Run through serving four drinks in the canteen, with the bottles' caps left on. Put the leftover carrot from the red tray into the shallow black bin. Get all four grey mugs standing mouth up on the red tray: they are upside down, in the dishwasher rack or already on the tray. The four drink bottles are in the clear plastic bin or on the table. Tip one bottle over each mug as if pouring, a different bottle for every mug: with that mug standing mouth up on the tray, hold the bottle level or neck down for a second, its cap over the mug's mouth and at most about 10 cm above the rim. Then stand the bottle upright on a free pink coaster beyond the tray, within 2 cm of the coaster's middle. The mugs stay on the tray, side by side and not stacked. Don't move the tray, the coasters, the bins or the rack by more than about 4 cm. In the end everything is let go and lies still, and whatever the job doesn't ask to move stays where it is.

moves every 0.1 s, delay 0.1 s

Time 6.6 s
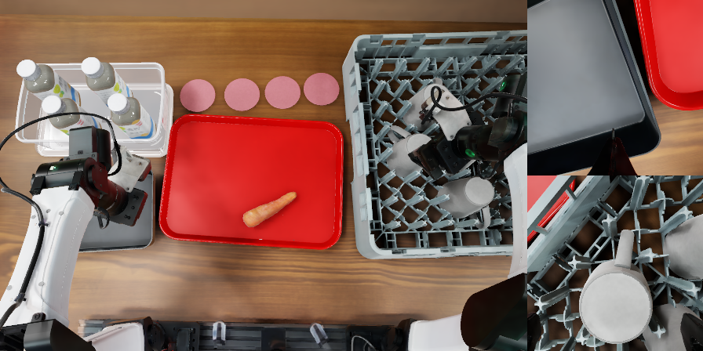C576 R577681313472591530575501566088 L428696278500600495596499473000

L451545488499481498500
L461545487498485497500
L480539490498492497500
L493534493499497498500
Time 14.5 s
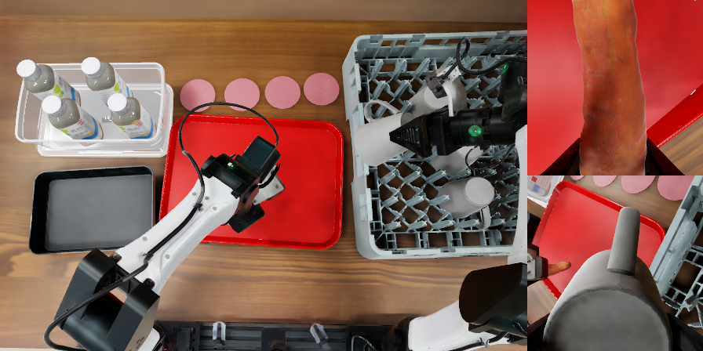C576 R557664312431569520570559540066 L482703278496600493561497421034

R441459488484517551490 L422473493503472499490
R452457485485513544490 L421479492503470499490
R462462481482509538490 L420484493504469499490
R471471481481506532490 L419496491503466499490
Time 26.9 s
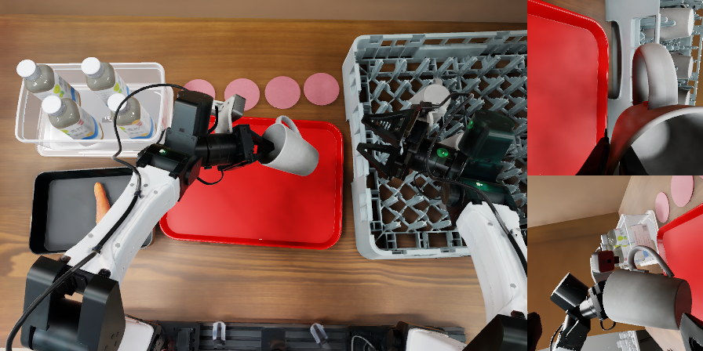C576 R542663310413523543514596477088 L503679309578559520561421495008

R551522537509504457500 L499523525527511554493
R560532544506505449500 L495533525524508555493
R566538547502506444500 L492536525520505545493
R570541546498508442500 L489535523517502535493
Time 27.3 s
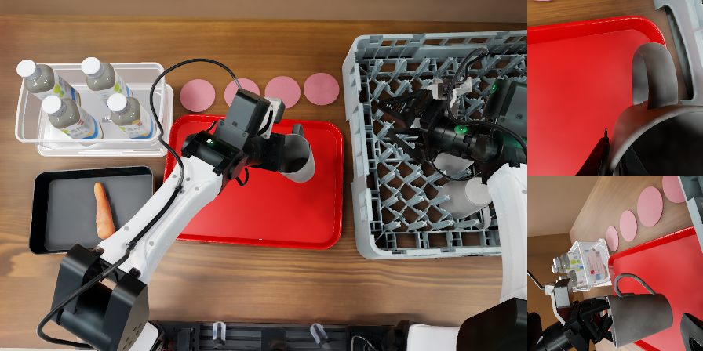C576 R555665319430554546549584476088 L508690309544586525588465467008

R571542543494509442500 L487526521512499522493
R569543541490510442500 L489518518510498512493
R563541536489510445500 L491509512506498506493
R561538532489511449500 L493506506503498504493
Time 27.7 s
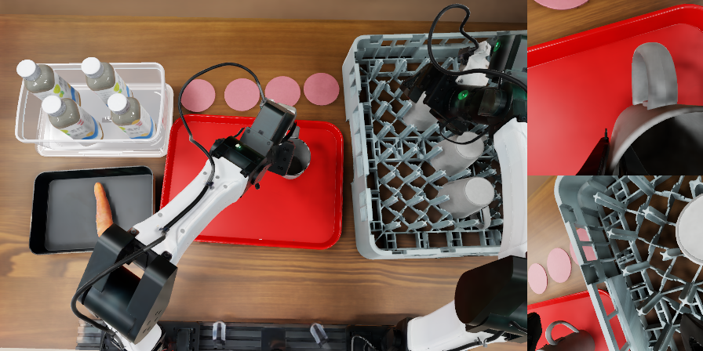C576 R574672333473585546583544466088 L507700313526590534591488461008

R552530522490509460500 L495504504501498503493
R542523515492508469500 L495504504501498503493
R529516506494505480500 L495504504501498503493
R518512502496503488500 L495504504501498503493
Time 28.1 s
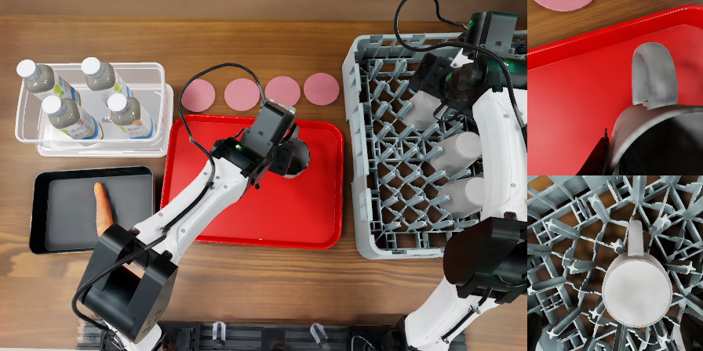C576 R586679340510592539590508457088 L506701313526590535591488461008

R510511500496501493500 L495503504501498503493
R507512501497500496500 L495504504501498503493
R504512501497500497500 L495503504501498503493
R503513501497500498500 L495503504501498502493
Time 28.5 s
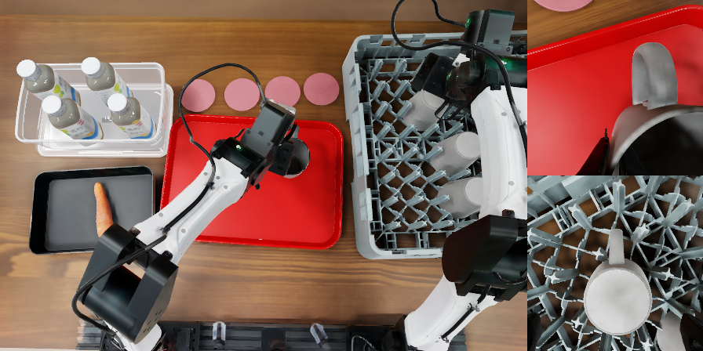C576 R589678340517591538590502455088 L507701313526590535591489461008

R502512501 L495503504501498502493
R501508501 L495503504501498502493
R501503501 L495504503
L495504503
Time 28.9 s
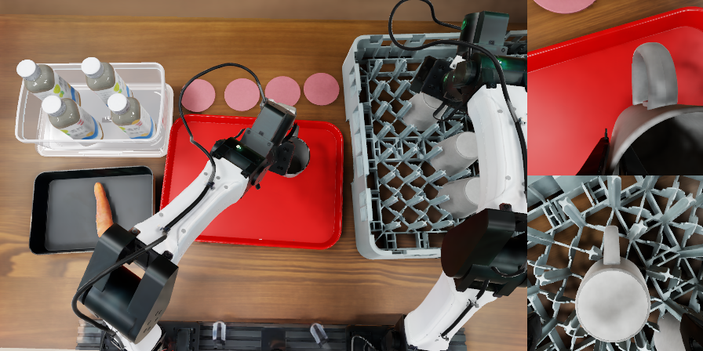C576 R590681340518592535590499455088 L506700314526590536592489461008

L495504502
L496504501
L496504501
L497504500
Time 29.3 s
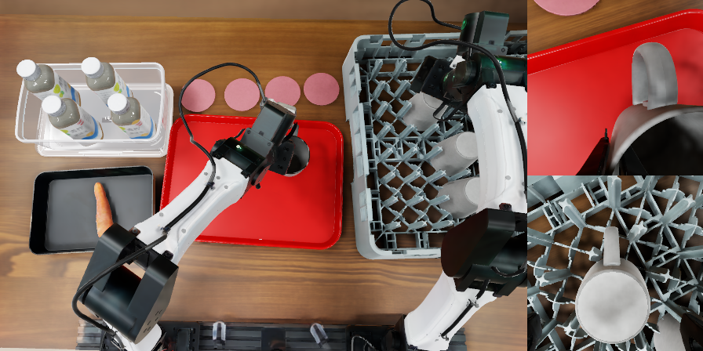C576 R590681340518592535590499456088 L506700314525590536592490462008

L497504500
L497504500
L498504500
L498504500
L498504500
L498504500
L498504500
L498504500
L498504500
R500507500 L498504500500500502531
R499514501 L498504500500500502531
R499528498 L500501498499500500520
R498542493496500501500 L504492497500502497500
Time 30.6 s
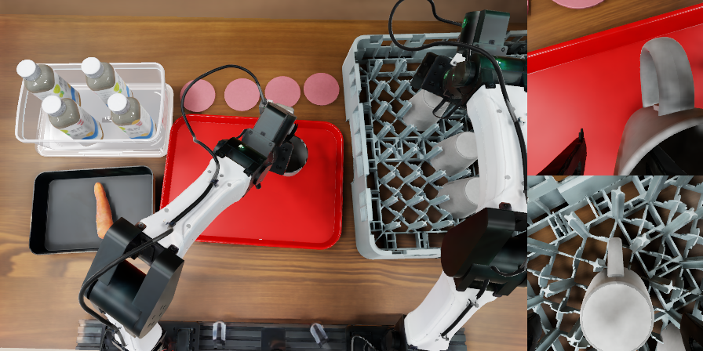C576 R590682343519590539590500456088 L504704315520591537593495464037

R498542491495500501500 L506472499500502496500
R498538490494500501500 L507454499500502496500
R498525491495500501500 L508432504502501490500
R498516492496500501500 L509415510505500483500
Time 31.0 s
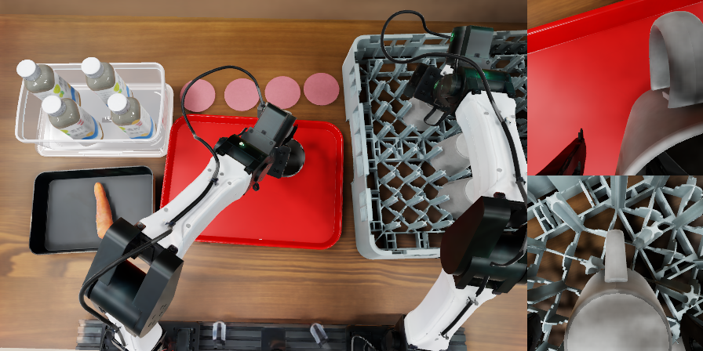C576 R590691343519591538590500456088 L502704312516594531593497464037

R498510493497500501500 L499420506502498467500
R498509493 L490432503498495454500
R498509493 L484448495493494445500
R498509493 L487461483487497442500
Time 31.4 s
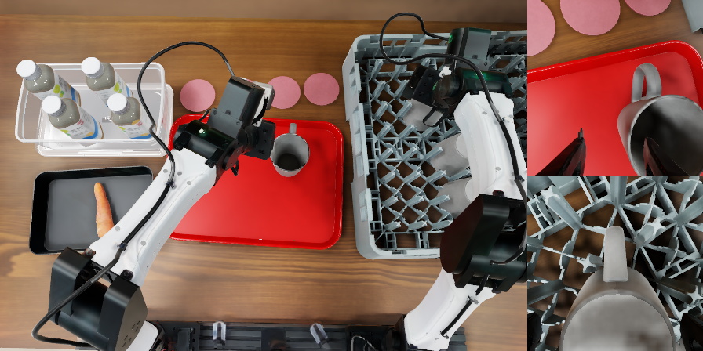C576 R590693343519591537590500456088 L497683317539585536591472469037

R498507494 L496464476485500440500
R498504496 L501459474486501438500
R499501498500500501460 L508455472487502440500
R499500499500500501460 L510454469486503443500
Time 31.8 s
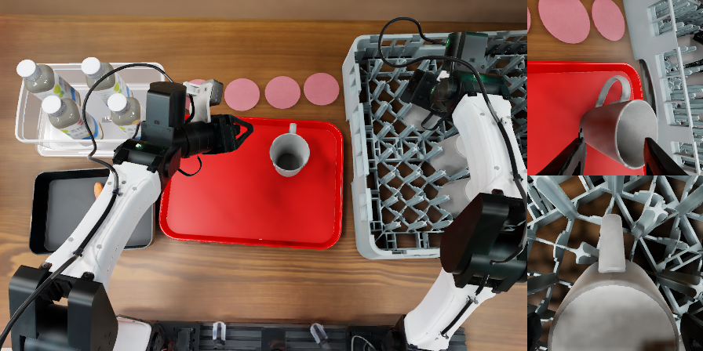C576 R590695341519592535590499456077 L490677317575556536564426481037

R499499500500499501460 L513459468484505451500
R499498500500500500460 L511466467480506458500
R499498500500500500460 L511472471480506466500
L509479475479505471500
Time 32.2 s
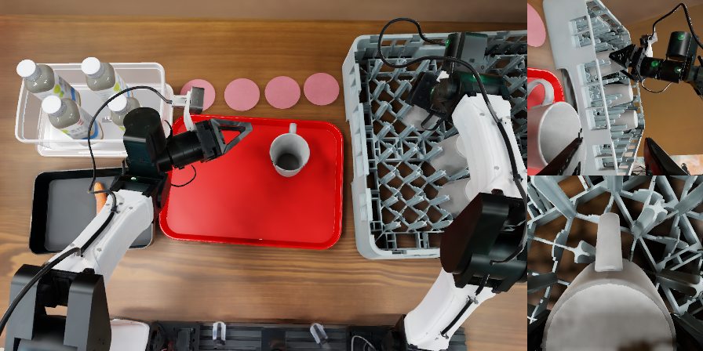C576 R590695341519592535590499455067 L491667314591519536527405482037

R500480501 L507489481480505478500
R500463502 L507500486481505484500
R500442507 L506504489484505491500
R501429511506500500490 L506502491489506495500
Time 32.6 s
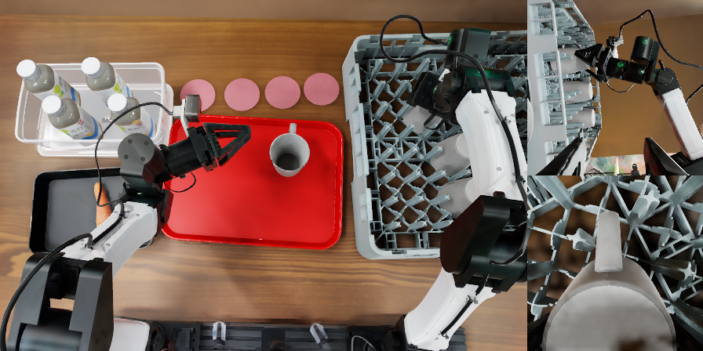C576 R589693339518594531590497456067 L491661310593499536503400491037

R496427509507499503490 L506498492495505497500
R490429506507498507490 L506498492497505498500
R469444494509495522490 L506498492498505499500
R451457485513493535490 L506498492499505499500
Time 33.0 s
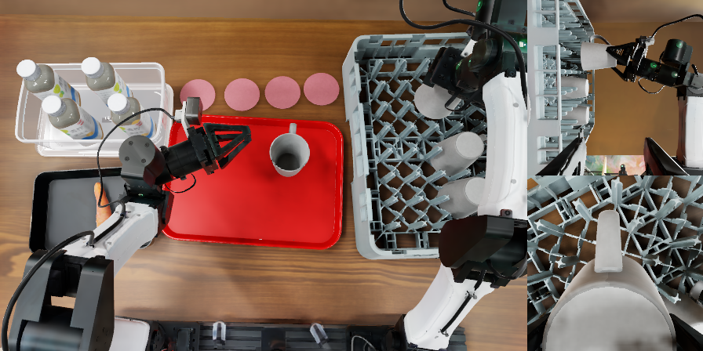C576 R587669338513594533590502457067 L491662310593499536499400499037

R436467471513491546490 L504498493499505499500
R429460463514491552490 L503498495500504499500
R427457460515491555490 L502498497
R424459459514490557490
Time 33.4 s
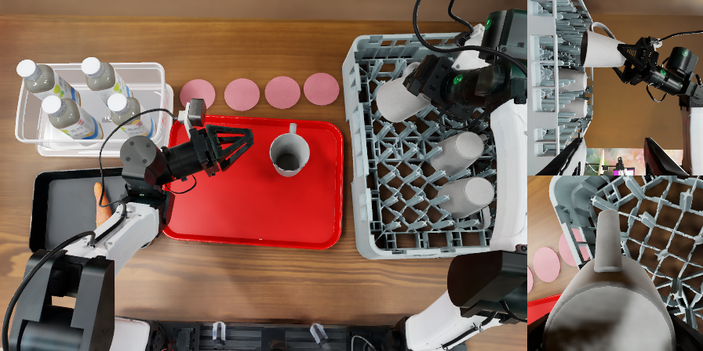C576 R569665332472586543584544467067 L492661308595498532498400500037

R425467457511488557490
R428471455508487556490
R437474456504487550490
R444476457500488544490
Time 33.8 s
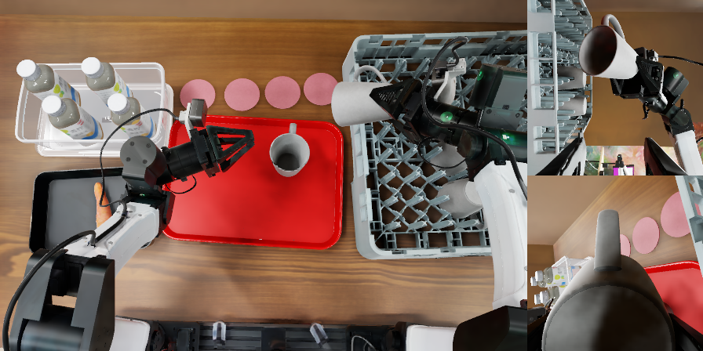C576 R548661323432550553552584488067 L492661308595498531498400501037

R453479461498488537490
R461484464494489531490
R469489468492491527490
R473492472491492524490
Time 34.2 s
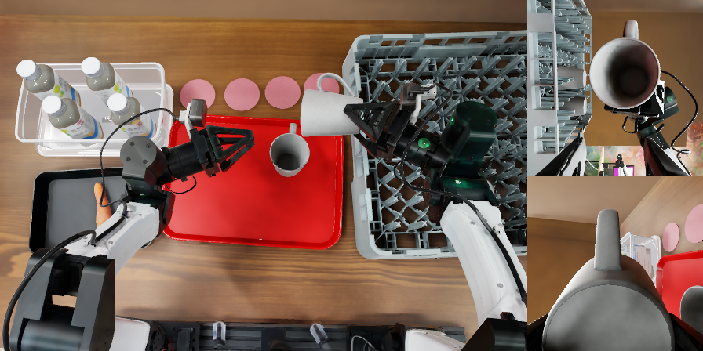C576 R534658316414517549521598503067 L492661308595498531498400500037

R477495476490493521490
R479500481489493518490
R485507488487495514490
R490510493487497510490
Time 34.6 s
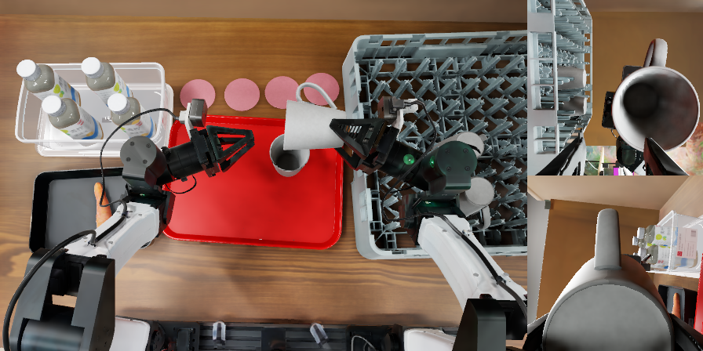C576 R525655309409497542501600508067 L492661308595498531498400500037

R496505498491499506490
R498501500494500504490
R499499501497500502490
hold
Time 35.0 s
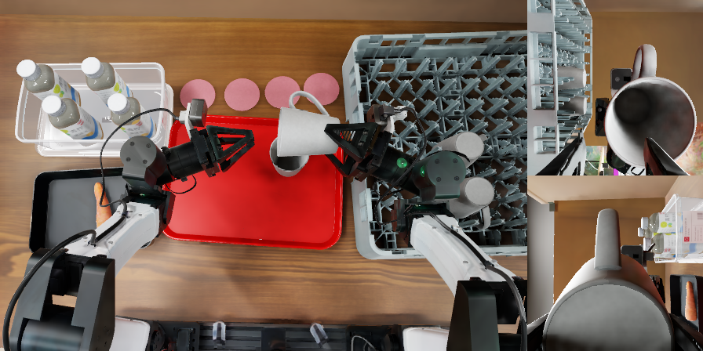C576 R523658307409495540494600499067 L492661308595498531498400500037

R499498501
R499498501
R500498501
R500498501
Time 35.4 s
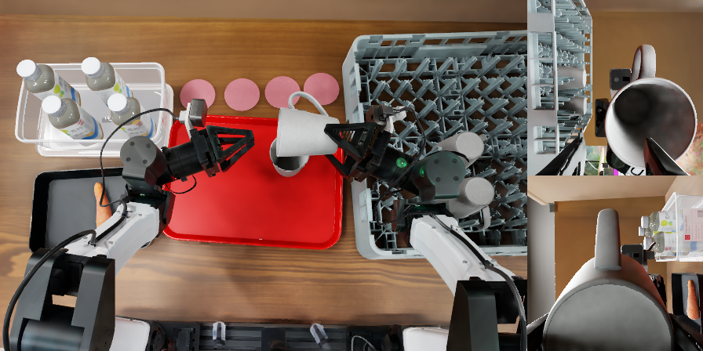C576 R523658307409495540493600498067 L492661308595498531498400500037

R500498501
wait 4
L506500500
L512501501500500501500
L522502502499501501500
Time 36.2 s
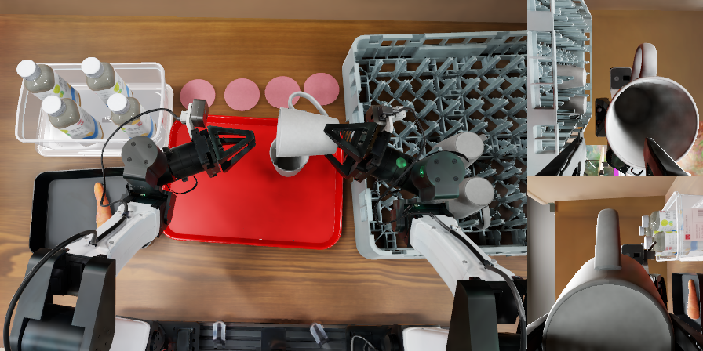C576 R523658307408495540493600498067 L493661308595498531498400500037

L527502505
L530502506500500501500
L530503507
L524503508500498502500
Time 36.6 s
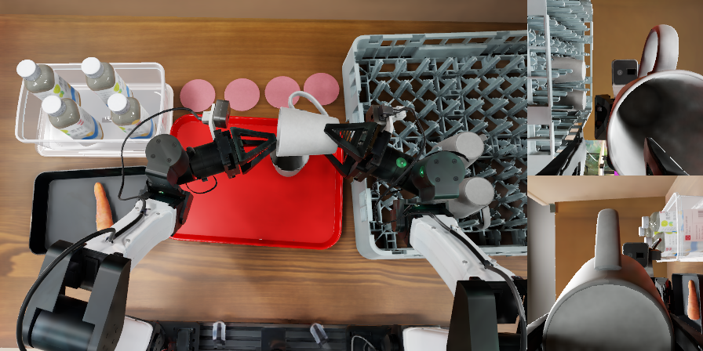C576 R523658307409495540493600498067 L504662306597499526498400502037

L519503507
L509501507501497501500
L503500506
L499500505
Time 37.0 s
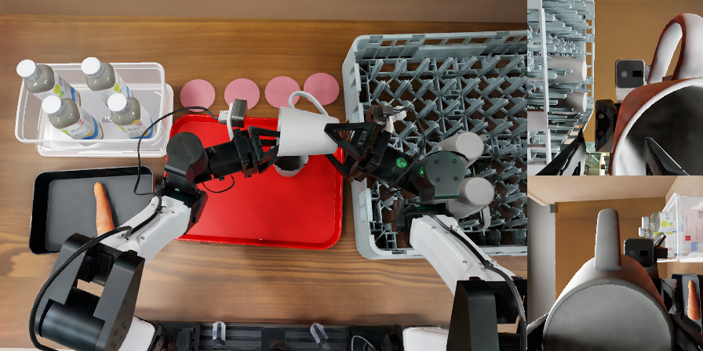C576 R523658308409495540493600498067 L510663307597500526500400502037

L500499504
L500499503
L500499503
L500500502501499501463
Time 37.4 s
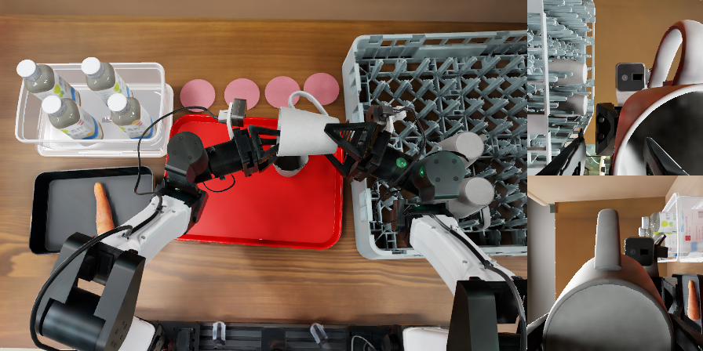C576 R523658308409495540493600498067 L510663308596500527500400502037

L500500502500500501463
L500502500499500501486
L500502498500501500494
L500502498500501500494
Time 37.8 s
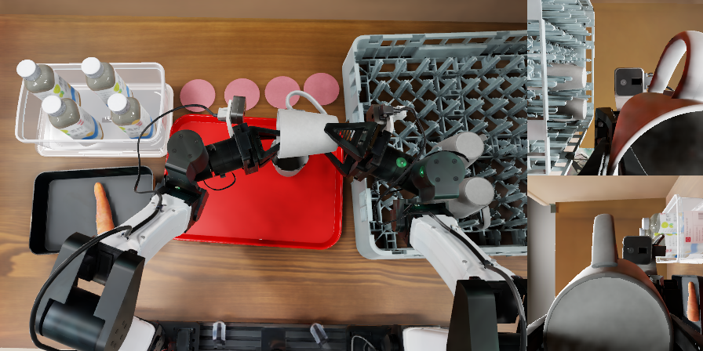C576 R523658308409494541493600499066 L510663309596500529500400501007

L500502498500501500494
R500500499500500500522 L500502498
R500500499500500500522 L500502498
R500500499500500500519 L500502498
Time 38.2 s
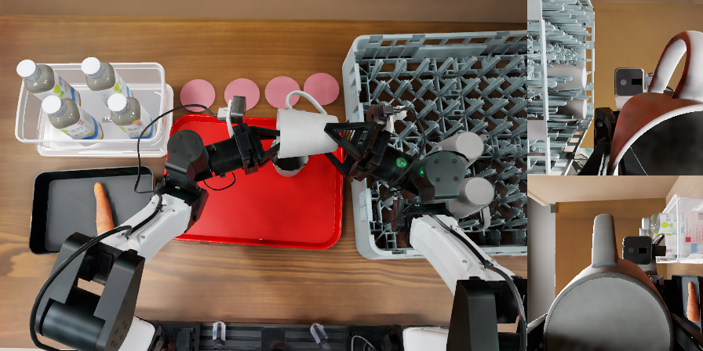C576 R523658308409494541493600499077 L510663309596500529500400501007

L500500498
L499499498
L499499498
L499499498
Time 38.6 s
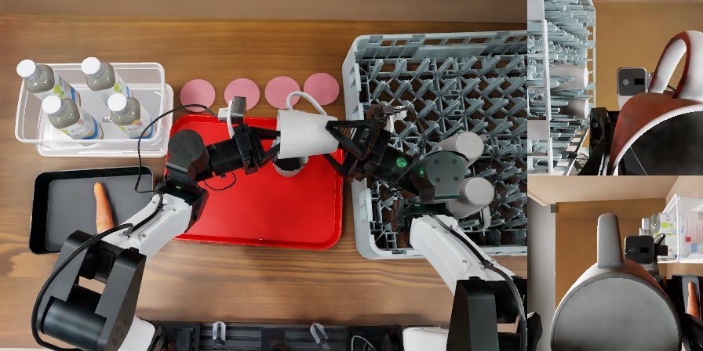C576 R523658308409494541493600499087 L510663309596500528500400501007

R508500499 L491499499
R516501499 L482498499
R529504499499501497500 L464497510500496504494
R541509500497501493500 L446494521502492507494
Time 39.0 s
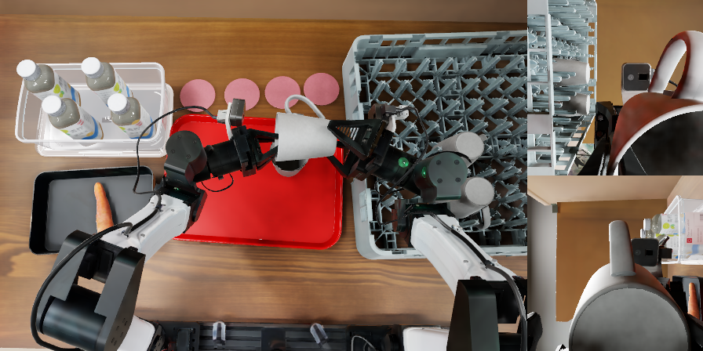C576 R525658308409494541493600498087 L508665308596502527501400503007

R541507500499502490500 L445493535507487516494
R533501497505500487500 L454486544513486523494
R526497497510499485500 L466481550521488534494
R525495499514499484500 L469482555524487544494
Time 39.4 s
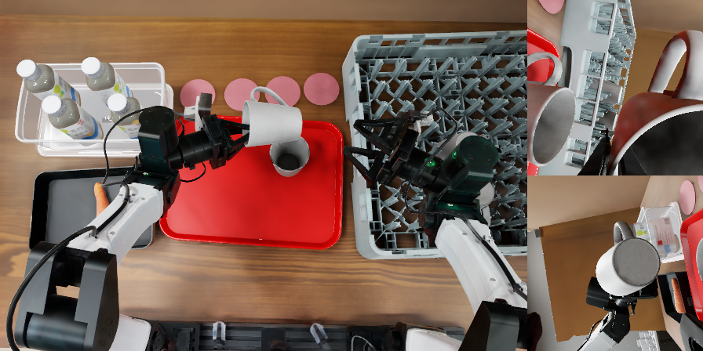C576 R537663308411509545499598479087 L493674318590524536519404519007

R527496502515500482500 L467485542524494551494
R530498504514500480500 L465489530521500555494
R539502507513502474500 L465496511516509556494
R548507512512504467500 L465501501512515557494
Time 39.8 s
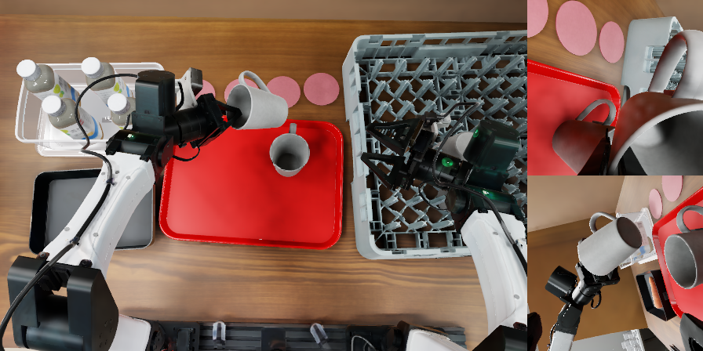C576 R545664306414524544513595473087 L485675325568561541562422513007

R562518517508506457500 L463512492508520556494
R572529519502507449500 L460521488505522555494
R579535519497509445500 L464531488502520546494
R583538517492511443500 L468535490501517537494
